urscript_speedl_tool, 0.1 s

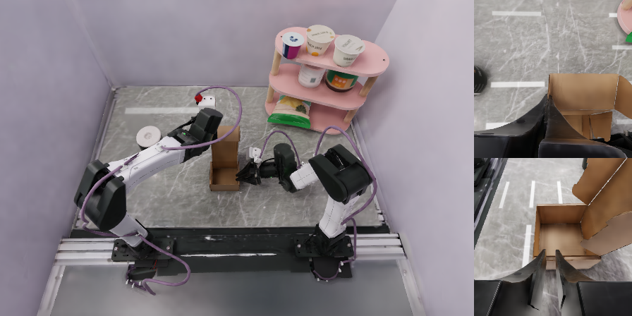R 28 873 434, -98 20 1, 1 -2 100, 16. L -80 755 554, 3 55 83, 100 -5 0, 0. Camera 949, 2 86 51, 100 -3 0

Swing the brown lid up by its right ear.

speedl(in_tool([0.000, 0.000, 0.000, 0.00, 0.00, 0.00]), a=5) # right
rq_move(209) # right
speedl(in_tool([-0.020, 0.002, -0.056, -0.02, 0.14, 0.03]), a=5) # left
rq_move(255) # left
